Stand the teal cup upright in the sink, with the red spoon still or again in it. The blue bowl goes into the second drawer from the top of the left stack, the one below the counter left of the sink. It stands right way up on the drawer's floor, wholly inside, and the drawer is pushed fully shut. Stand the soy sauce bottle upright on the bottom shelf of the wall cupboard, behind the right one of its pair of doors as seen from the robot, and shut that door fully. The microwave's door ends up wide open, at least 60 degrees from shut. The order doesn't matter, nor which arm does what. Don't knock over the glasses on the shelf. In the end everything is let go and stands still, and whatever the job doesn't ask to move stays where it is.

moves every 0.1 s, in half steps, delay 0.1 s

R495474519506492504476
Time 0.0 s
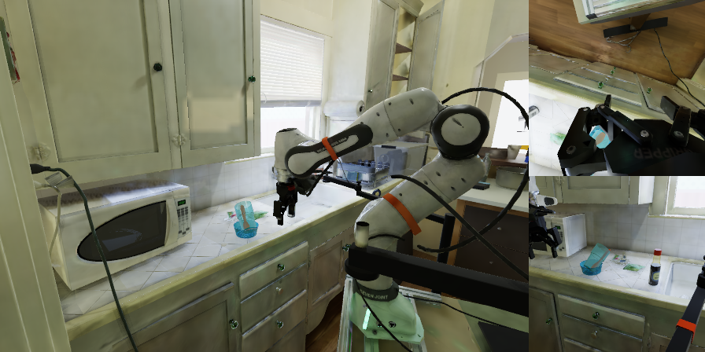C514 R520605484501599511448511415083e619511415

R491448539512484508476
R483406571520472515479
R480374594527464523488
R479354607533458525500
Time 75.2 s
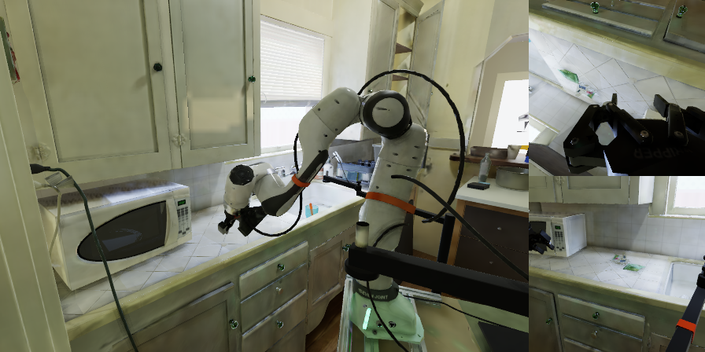C514 R462609489478576560436535432065e577502436

R331500473465494524500
R325508474465494524500
R319510475465494524500
R336512476470496522500
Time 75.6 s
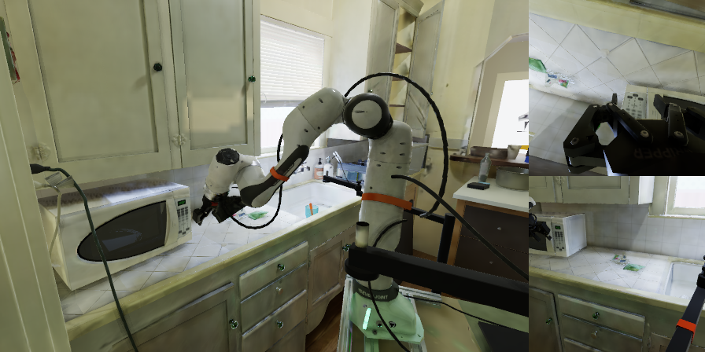C514 R440604488464580549436517425065e567504440

R356514476473496518500
R407522477481498511500
R451526478486500504500
R482526475490500498500
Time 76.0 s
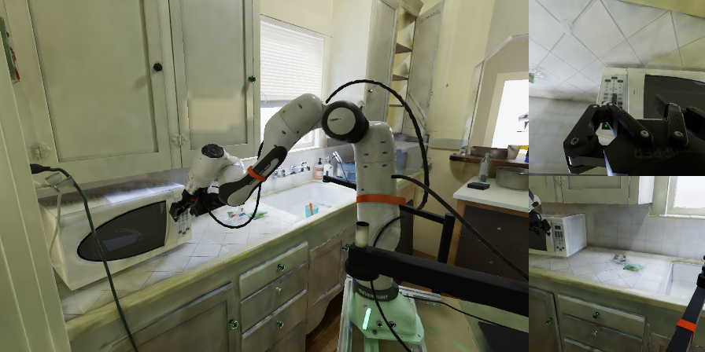C514 R420602488455580540436502423065e555508445

R499524472492500497500
R505522472492500497500
R507524471494500496500
R507524475494500496500
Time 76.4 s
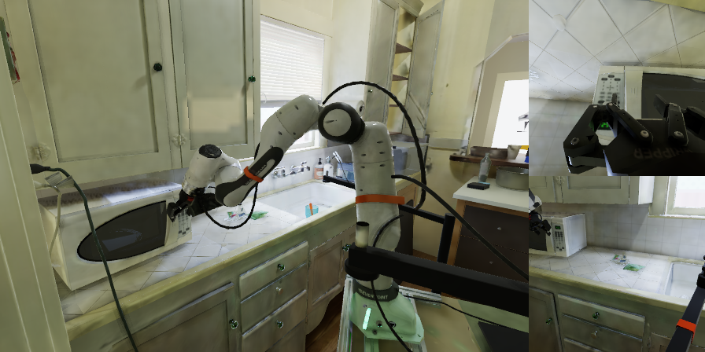C514 R417603487454580539436501423065e553509445

R509520481
R511512491
R510506498
R509500500
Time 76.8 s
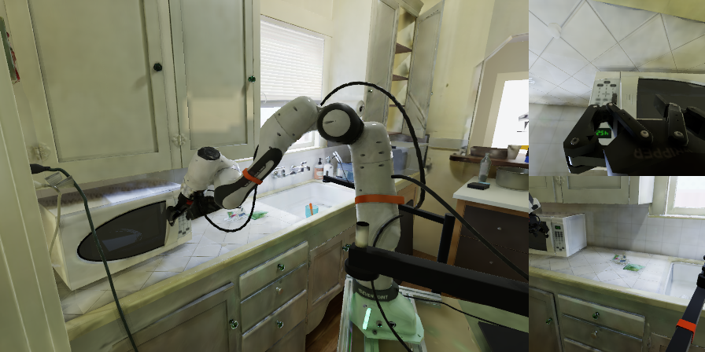C514 R418605484455582536437500423065e552509445

R507496501
R505496502
R505494502
R505494502
R504494500
R504496500
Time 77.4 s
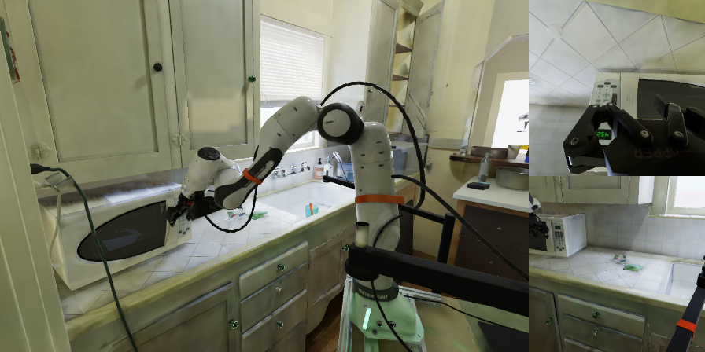C514 R418606484455582536437500423065e552509445

R504498500
hold
hold
hold
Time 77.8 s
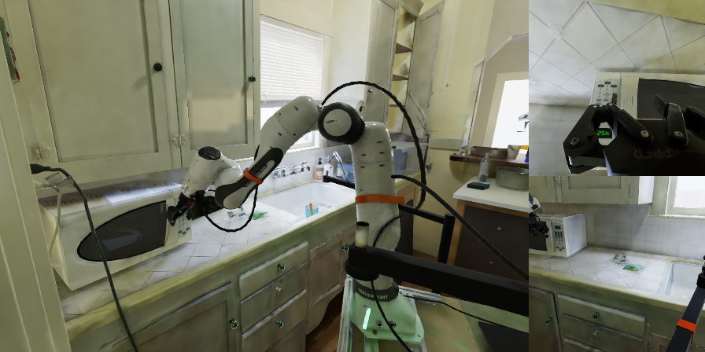C514 R418605484455582536437500423065e553509445

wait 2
R479508518
R459516536
R442522547
R427526552
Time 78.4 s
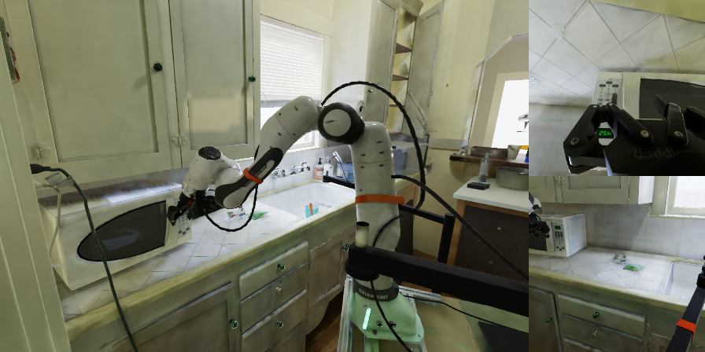C514 R418605486456582537436500423065e552509446

R421528550
R421528543
R435522531
R450516520
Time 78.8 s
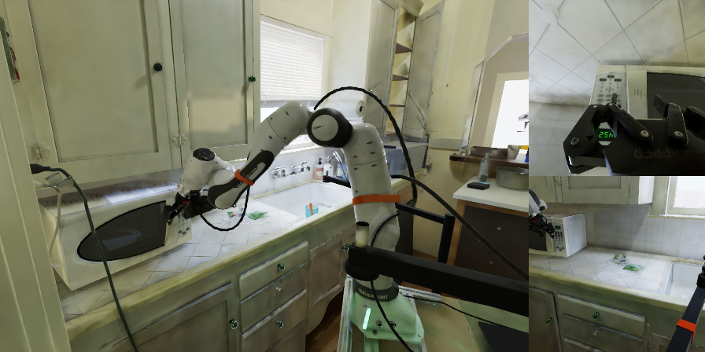C514 R412608493456582537436500423065e546513449

R463512510
R469508505
R473508503500500500460
R475510502500500500460
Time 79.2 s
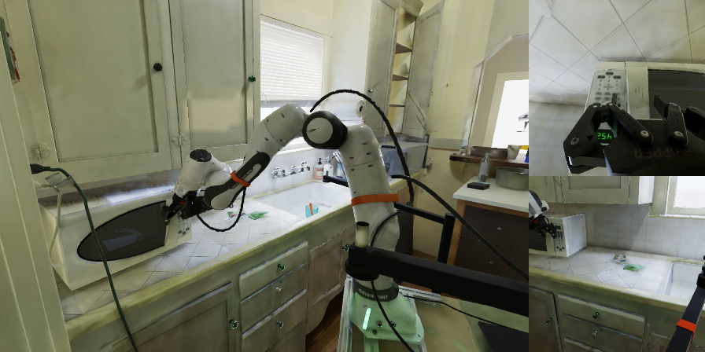C514 R409609494456582537436500423063e544515450

R478510501500500500460
R485510505500500500460
R491508510500502500460
R493510514500502500460
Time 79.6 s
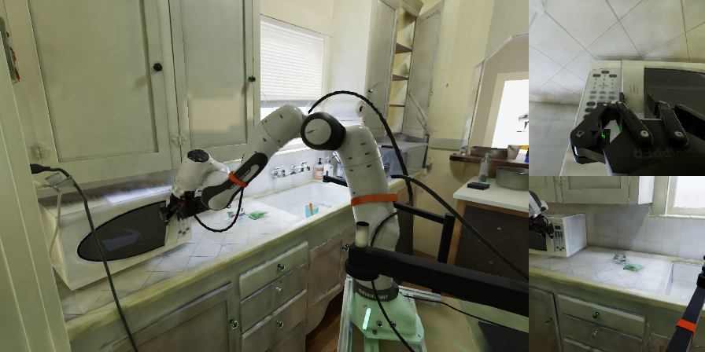C514 R407609493455582536437500423041e543515450

R493510514500502500460
R493510514500502500460
R510508498500508500490
R525508482500512500490
R551508452500526500490
R575508421500538500490
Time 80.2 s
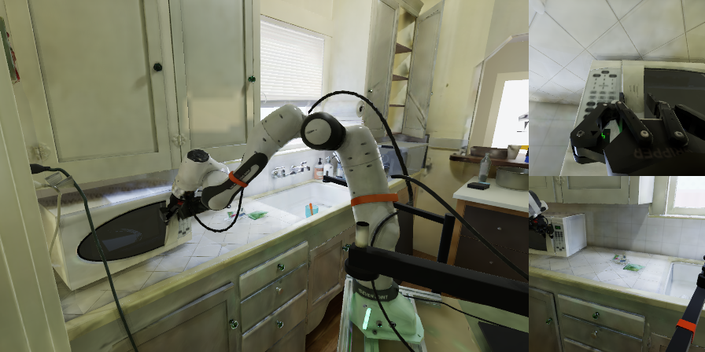C514 R407609493456582537436500423042e543515450

R593508389500550500490
R603508366498554501490
R596508355499554503490
R585508354499552503490
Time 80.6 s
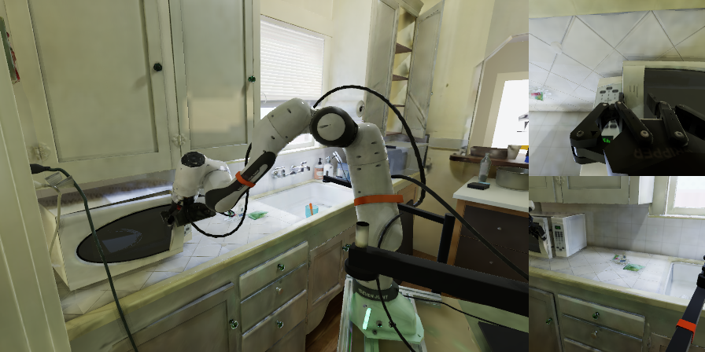C514 R418609480466582546420501440042e548511443

R569508354502550504490
R557508355502548504490
R543508354502546504490
R533508357500548504490
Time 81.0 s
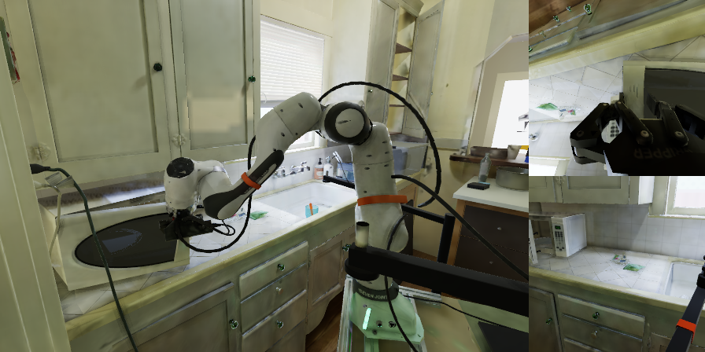C514 R428609459480582554407502463042e551509436

R522508360500550504490
R511508366499552503490
R500510369501552502490
R492510368501554502490
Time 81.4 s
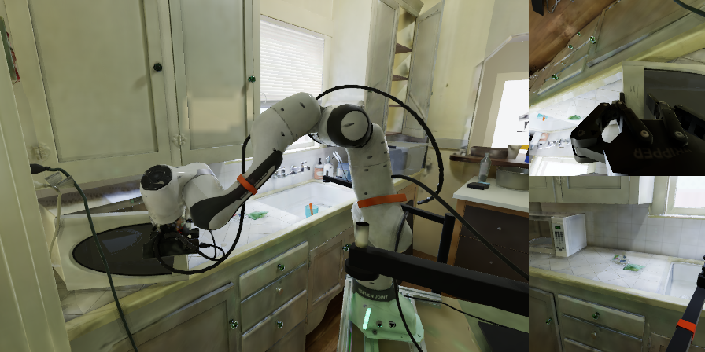C514 R432608436491582557401500484040e546512430

R482510368501556502490
R474510365500558500490
R467512375500554500490
R463512385500552500490e399622420
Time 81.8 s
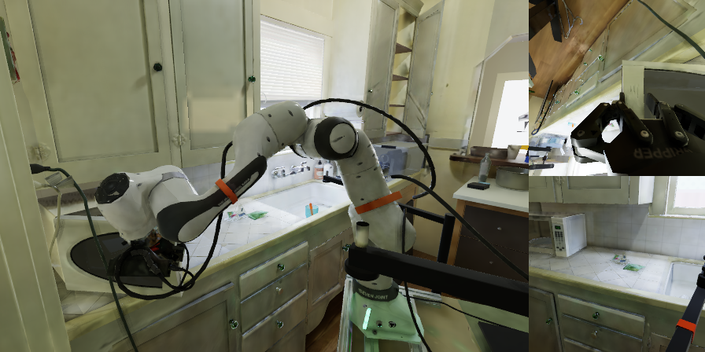C514 R430608414507582557401500511040e533522422

R471512423500538500490e427594438
R479512457503526501490
R486512484503516501490
R492514497501512502490
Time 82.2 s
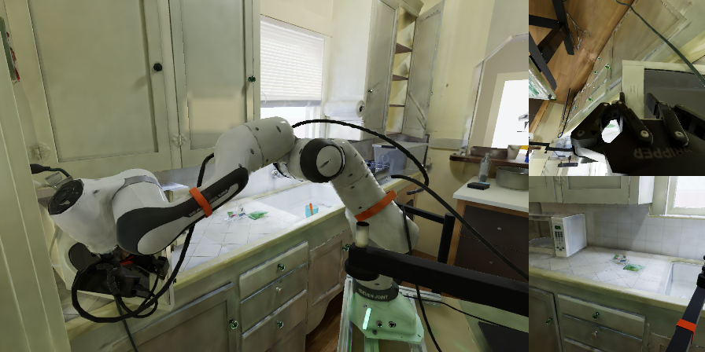C514 R428608404513582556403501522040e525531415

R495514502501510502490
R494514507501510502490
R495514509501508502490
R496514511501508502490
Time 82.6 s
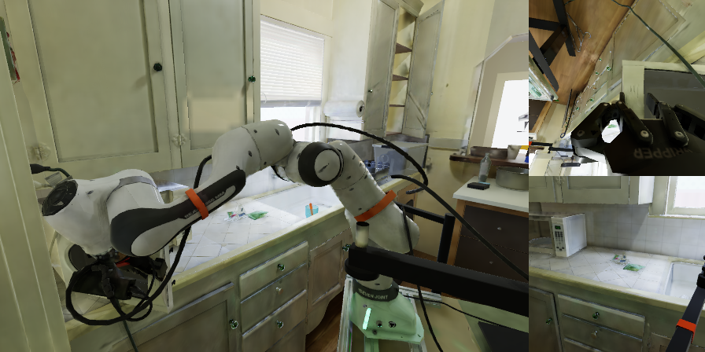C514 R427608403515582556403501524040e524533414

R497514512501506502490
R497514512501506502490
R497514512503506501490
R497514512503506501490
R497514512503506501490
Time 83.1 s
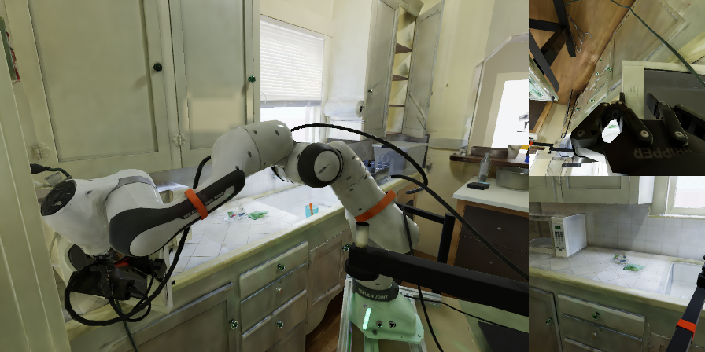C514 R427608403515582556403501525040e524534414

R497514514503506501490
R497514514
R497514514
R497512514501506502524
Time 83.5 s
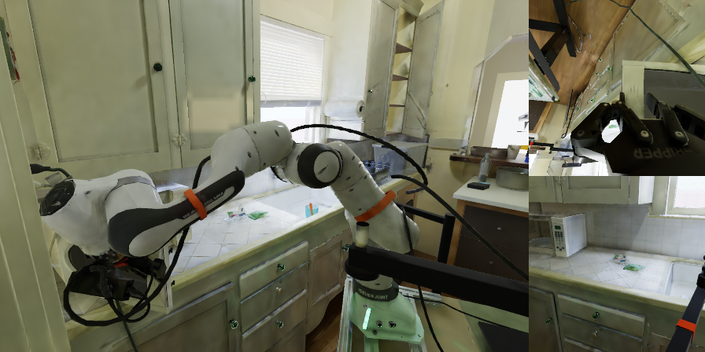C514 R427608403515582555403501525040e524534413

R497512514501506502524
R497512514501506502524
R498508510501502502518
R492480482489496505510
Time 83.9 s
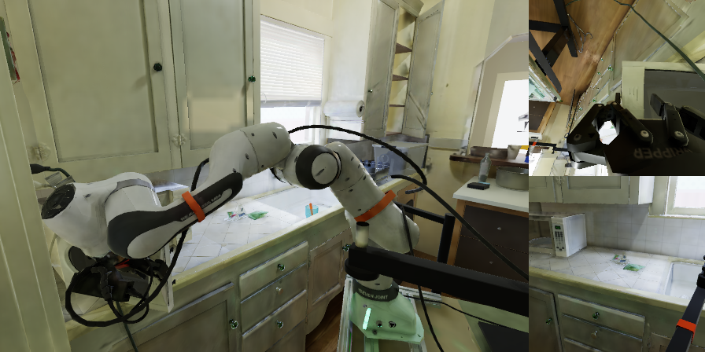C514 R427611405517581556404502528058e523535414

R490456456476492510500
R494436437464486513500
R503424431458480514500
R545430432467470510500
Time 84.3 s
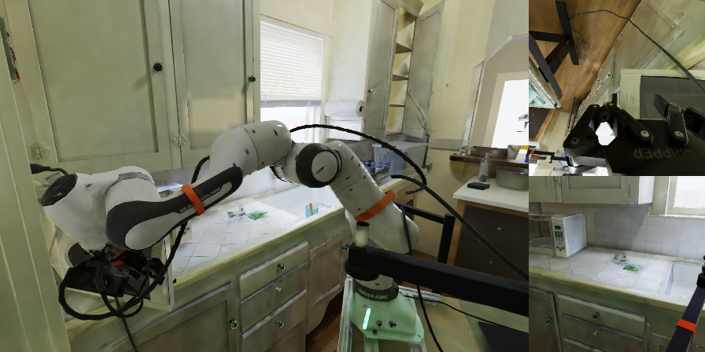C514 R425608400514587547404501527064e524533415

R588444437481462506500
R615464443493460503500
R628476448499460503500
R599486472501470502500
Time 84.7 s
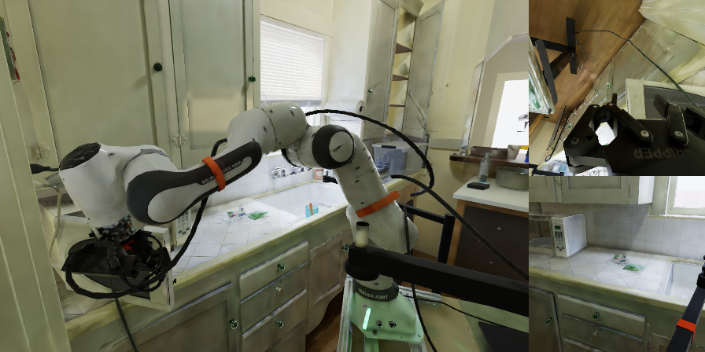C514 R433600389507592537401501514064e533523418

R567492494502480504500
R539494509500486504500
R522498510499488503500
R515496509499490503500
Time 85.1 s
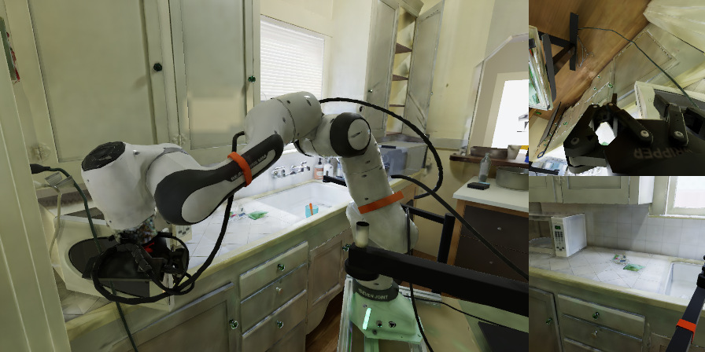C514 R441599386504592539400501507064e541517419

R512496508497492503500
R514494507499492503500
R516498506
R514502503
